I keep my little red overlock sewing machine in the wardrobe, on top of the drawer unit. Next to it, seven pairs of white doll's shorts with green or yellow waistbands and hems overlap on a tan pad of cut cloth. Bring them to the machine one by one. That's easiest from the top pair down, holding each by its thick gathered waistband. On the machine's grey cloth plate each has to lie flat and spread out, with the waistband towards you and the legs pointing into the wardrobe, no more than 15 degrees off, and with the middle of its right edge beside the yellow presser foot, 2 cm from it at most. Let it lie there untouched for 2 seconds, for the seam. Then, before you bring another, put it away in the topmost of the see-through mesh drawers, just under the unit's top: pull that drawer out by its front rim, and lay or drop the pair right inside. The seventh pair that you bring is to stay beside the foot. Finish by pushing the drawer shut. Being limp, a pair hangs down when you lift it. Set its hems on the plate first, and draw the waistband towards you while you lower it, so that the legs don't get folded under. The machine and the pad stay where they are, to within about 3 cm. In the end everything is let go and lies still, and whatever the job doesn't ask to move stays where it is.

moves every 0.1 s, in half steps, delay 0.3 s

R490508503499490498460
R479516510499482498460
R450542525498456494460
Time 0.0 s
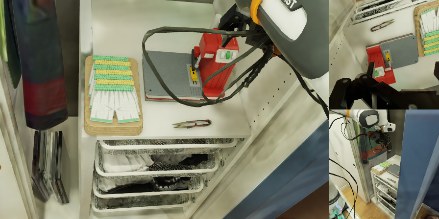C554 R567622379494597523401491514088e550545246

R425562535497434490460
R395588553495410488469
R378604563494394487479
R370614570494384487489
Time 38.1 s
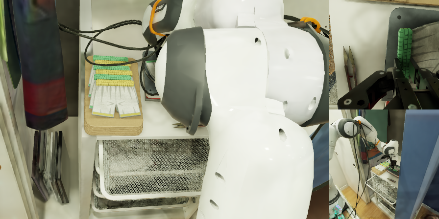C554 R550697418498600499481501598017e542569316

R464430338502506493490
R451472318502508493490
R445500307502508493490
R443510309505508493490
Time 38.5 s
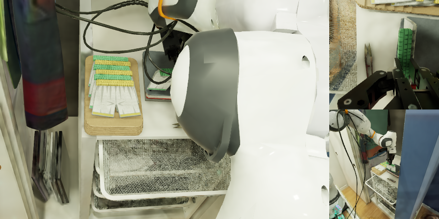C554 R547674405497600499481500598017e544556298

R447518322507508496490
R447522334509508498490
R459552372509508498490
R467580407510506497490
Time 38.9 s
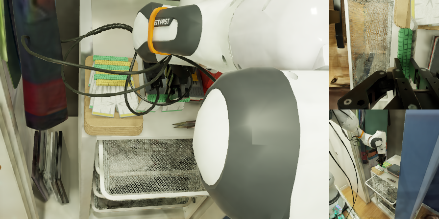C554 R539675382499600496483504598017e545548282

R481622453509506498490
R490654488509504498490
R495664512506504498490
R495668525
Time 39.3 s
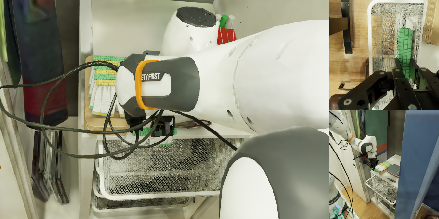C554 R532685361499600497485503599017e547546274

R495650528
R496628532
R497592534
R499564533
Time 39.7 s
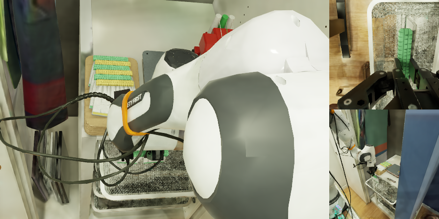C554 R532706359499600498487502599017e542550288

R500536531
R502518527507500499490
R501508523507500499490
R501504520
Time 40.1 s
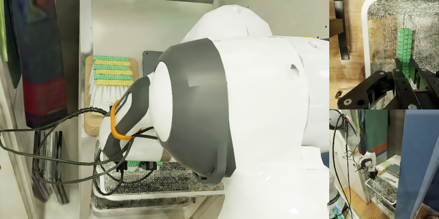C554 R532717360500600497487503599017e538556300

R502504517
R502504517
R502506514
R501506510
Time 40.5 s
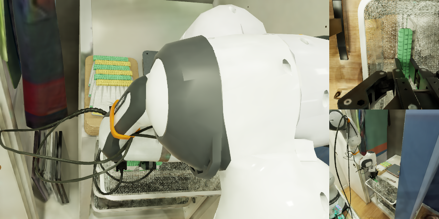C554 R532718362500600498487502599017e537558301

R502506506
R501504502
hold
hold
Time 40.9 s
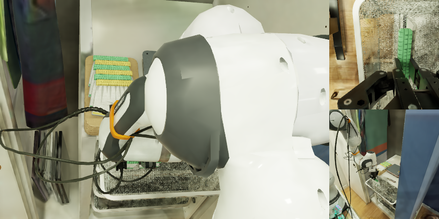C554 R532719364500600500487500599017e537558302

hold
hold
R500496500500500500516
R500496500500500500516
R500496500500500500516
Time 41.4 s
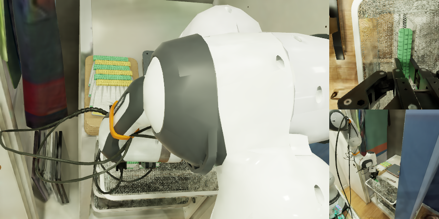C554 R532719364500600500487500599017e537558303

R499496498500500500507
R497488500498490501500
R494478500498480501500
R490450501498450501500
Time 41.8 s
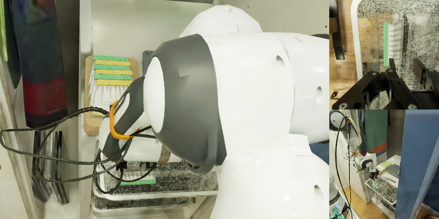C554 R532719364500600500487500599034e537558303

R486422502497426500500
R481400503497406500500
R481386506499396498500
R487398509499404498500
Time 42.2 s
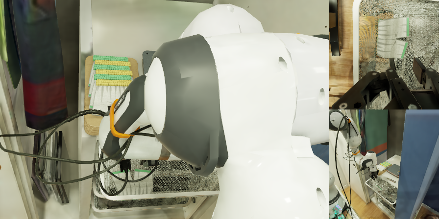C554 R531717365500600501473499596033e537557301

R489416509499414498500
R492440512499420498500
R493458514497420497500
R491468523497404497500
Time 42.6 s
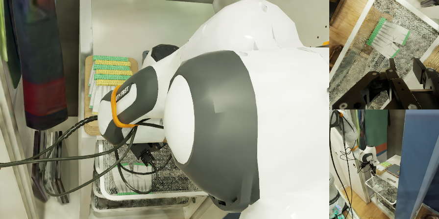C554 R527702368499600501428499569033e540552291

R487470535497388497500
R482474547499374496500
R480478557499368496500
R477486562497366497500
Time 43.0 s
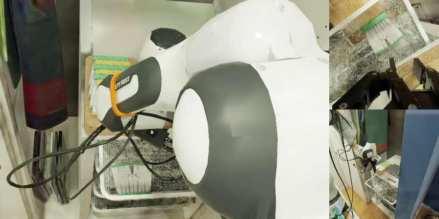C554 R524696371499600501404498529033e541550288

R476492568496364495500
R479498568496372495500
R482502568498380494500
R487504559499398496500
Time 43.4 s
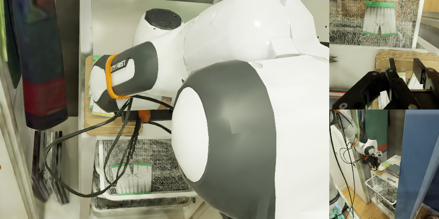C554 R520692378498600502404499471033e541551290

R491504550497414497500
R487502561497420497500
R481498577498422494500
R474494602499414496500
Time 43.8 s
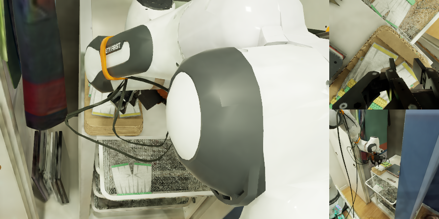C554 R516691387498600501440500420033e541554296

R468494620499406496500
R471502617497412497500
R478510609497424497500
R487528598497452497500
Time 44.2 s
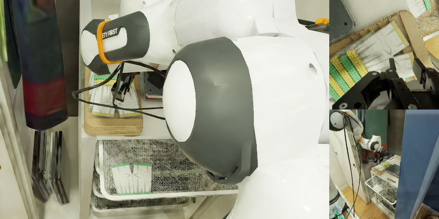C554 R511688398499600501479501402033e540558303

R492540592497472497500
R497540574497488497500
R498536559497494497500
R503526540
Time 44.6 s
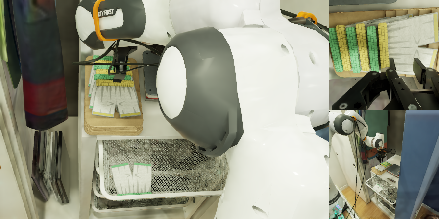C554 R508689410499600501508501400033e540564311

R504514526
R505506515
R505502509
R505502506
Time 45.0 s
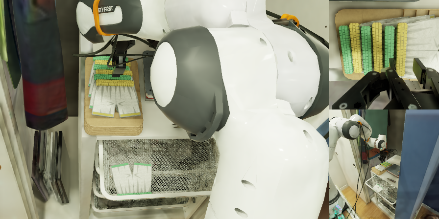C554 R507694418499600500511500401033e540571317

R505502506
R504504505
R504504502
R503504500
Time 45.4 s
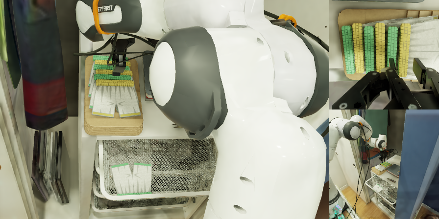C554 R507693419500600500513500401033e540572318

hold
hold
hold
hold
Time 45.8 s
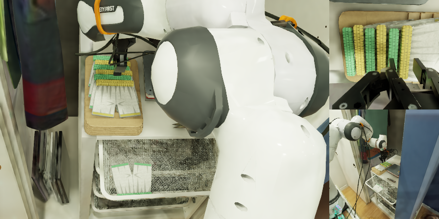C554 R508694419500600500512500401033e540572319

hold
hold
hold
R502506496
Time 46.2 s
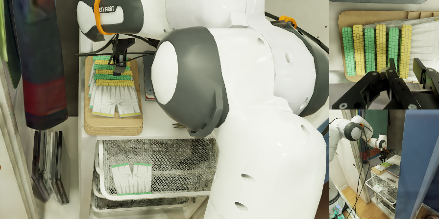C554 R508694419500600500512500401033e540573319

R502516490
R503532485
R503548479
R503556482
R502556487
R502546493
R503536497
R504522499
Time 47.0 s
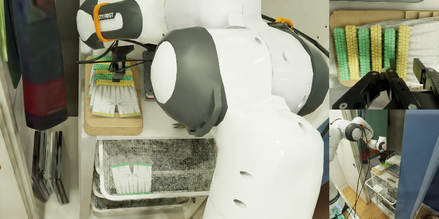C554 R508700417501600498512498401033e540574320

R506512500
R506506500
R506504500
R506504500
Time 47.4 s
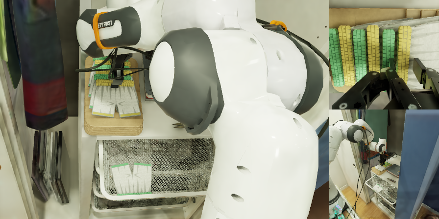C554 R507705416500600498512498401033e540576322

R506504500
R506504498
R505504496
R502502496
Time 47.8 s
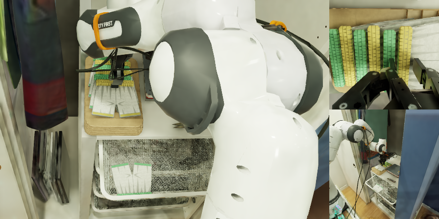C554 R507705417500600499512499401033e540576322

R502500496
R502500496
R502500496
R502500496
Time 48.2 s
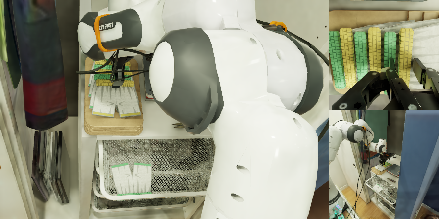C554 R508705417500600500512500401033e540576322

R502498496
R502500496
R500500497
R500500497
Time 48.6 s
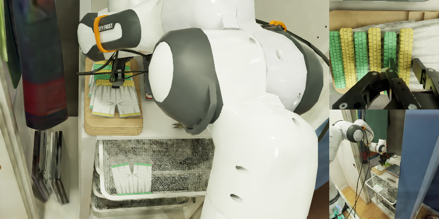C554 R508705417500600500512500401033e540576322

hold
R500498497498500501467
R500498497498500501467
R500500497498500501471
R499500496498500501481
R500500497498500501483
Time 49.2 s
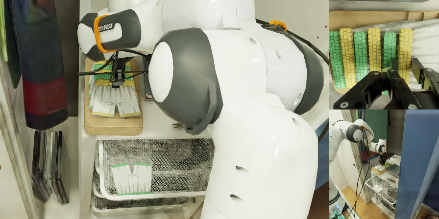C554 R508705417500600500512500401024e540576322

R500500497498500501483
R499500498498500501483
R499486496
R500472494
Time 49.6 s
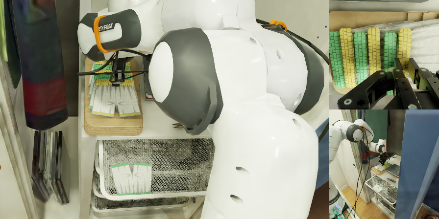C554 R508705416500600500512500401017e540575322

R499430490
R499390490
R497354487
R497332484
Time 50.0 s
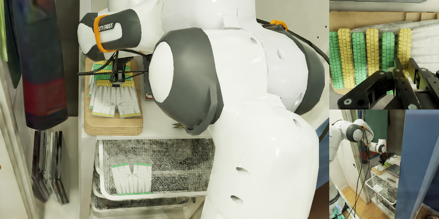C554 R509704415501600499512499401017e540573320

R502348487
R508370493
R510414502501520504490
R508450509501542504490
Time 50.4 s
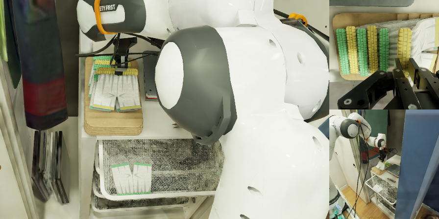C554 R509684414502600499511499401017e541567313

R510474518501576504490
R512482526501602502490
R519484537501618502490
R518482548501624502490
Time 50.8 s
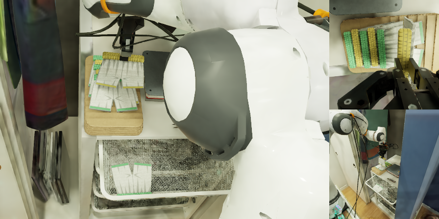C554 R511674414501600499495499400017e541562308

R516482555503628503490
R515484561503630503490
R515490561501630502490
R515494564501628502490
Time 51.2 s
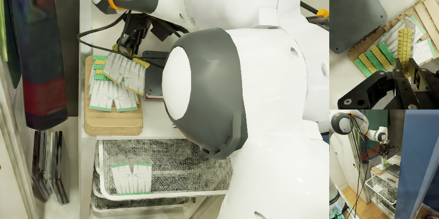C554 R517672416501600499439500421017e541562308

R512498561501618502490
R510500557501610502490
R507500554500592500490
R507500552500580500490
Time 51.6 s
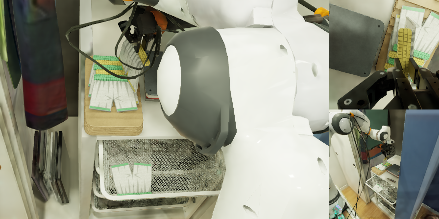C554 R522671421500600500403500474017e540564310

R518500561500584500490
R530502569501592502490
R544506578501608502490
R553512586500618500490
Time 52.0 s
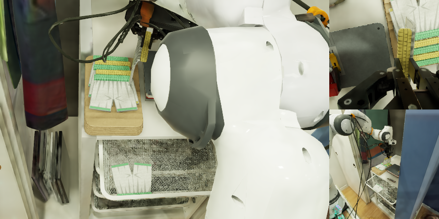C554 R525672425500600499401501514017e539566312

R556514586500622500490
R553516589502620499490
R540518577502608499490
R529518565502596499490
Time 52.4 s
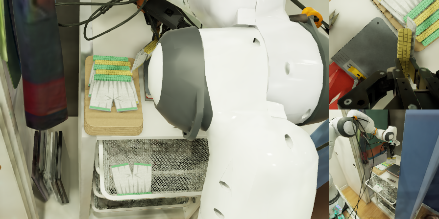C554 R534672432500600499423500564017e539570317

R520526541500568500490
R515532521500546500490
R514546488500526500490
R511558464502514499490
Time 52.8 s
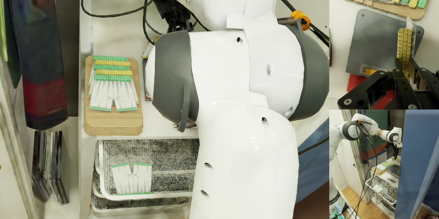C554 R544675439500600500471500596017e540576322

R509568442503508500490
R507570425
R506562415
R507554410
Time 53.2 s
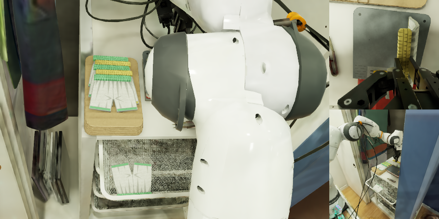C554 R548684436501600498481502598017e540577323

R503542421
R501534433
R495522460
R490516479504496502490
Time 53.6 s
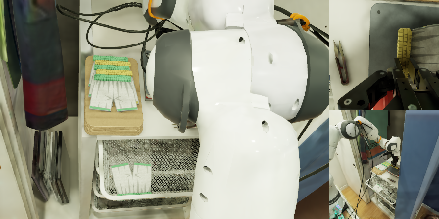C554 R551695423501600498484502599017e540573320

R487512498504496502490
R485514507504496502490
R486514515505496503490
R486516517507496502490
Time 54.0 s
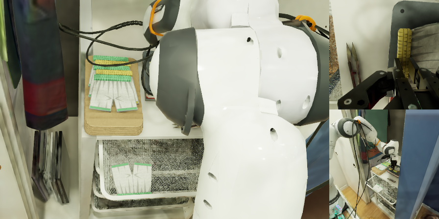C554 R553700417501600497484503599017e540571318

R487514519506496500490
R486512520
R487508522
R487506522
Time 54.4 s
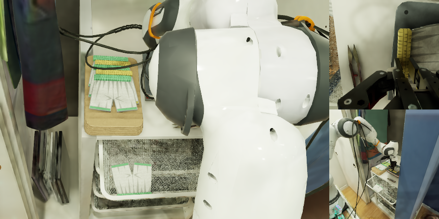C554 R553702416501600498484502599017e540571318

R488504523
R488504523
R489504520
R492504518
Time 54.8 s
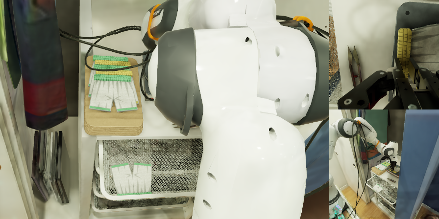C554 R552702416501600498483502599017e540571318

R496502514
R499502508
R501500504
hold
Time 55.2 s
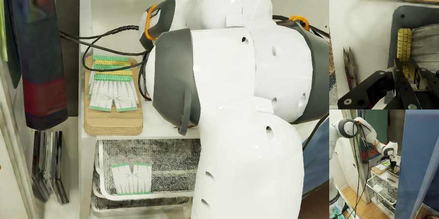C554 R551702418501600500482500598017e539572319

hold
hold
hold
hold
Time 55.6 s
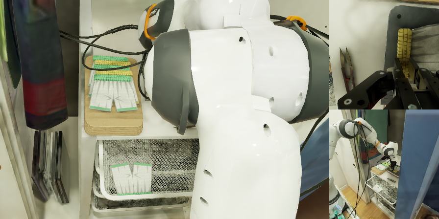C554 R551703419501600500482500598017e539573319

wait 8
R499498498498500501516
R499498498498500501516
R499498498498500501516
R499498498500500500508
R498490501
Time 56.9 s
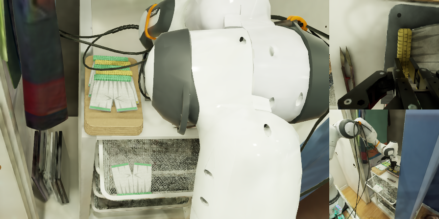C554 R551703419501600500482500598025e539573319

R498482501
R499468498
R499456493
R501456492
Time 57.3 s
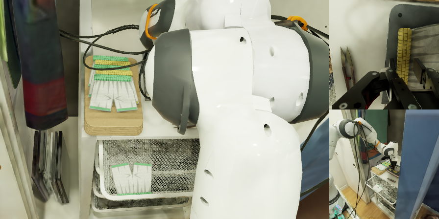C554 R551702419501600500482500598033e539572319

R504462489
R505476488
R507488486
R507496486
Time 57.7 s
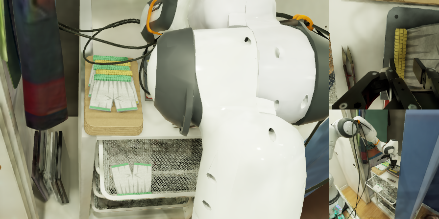C554 R550698419499600500482500598033e539571318

R507498486
R508498488
R505496490
R502496496
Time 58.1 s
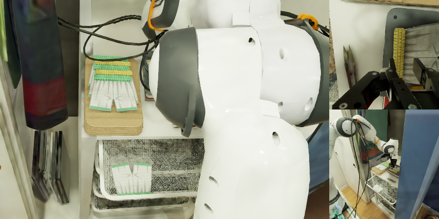C554 R550696419499600500482500598033e540570316

R499496498
hold
hold
R500502503
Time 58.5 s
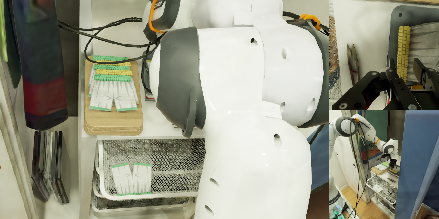C554 R551696417500600499481501598033e540569316

R501502504
R501502504
R501502504
R501502504
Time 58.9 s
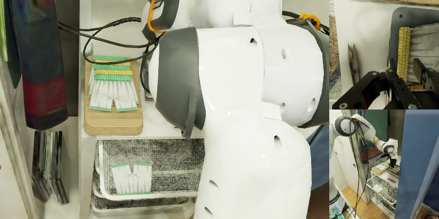C554 R551695417500600499482501598033e539569315

R500502503
R501504502
hold
R500514506
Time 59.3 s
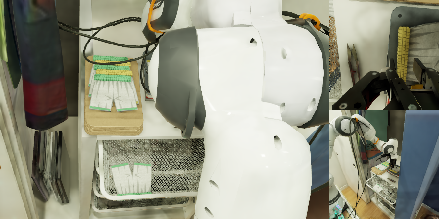C554 R551695418501600500482500598033e539569316

R499524508
R498540510
R498552510
R498554510
R495548510
R494534511
R492520512
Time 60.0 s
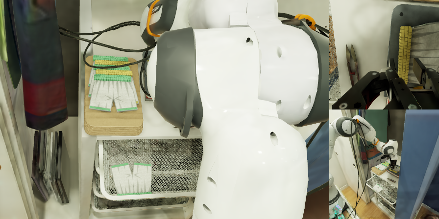C554 R552700417502600500482501598033e539570317

R490510513
R490506513
R490504513
R493506514
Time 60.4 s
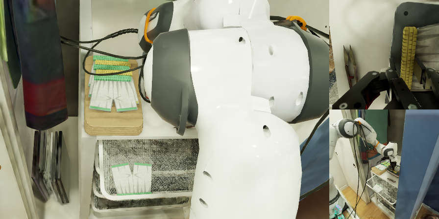C554 R552704417503600500482501598033e539572319

R496506511
R499506508
R501504504
hold
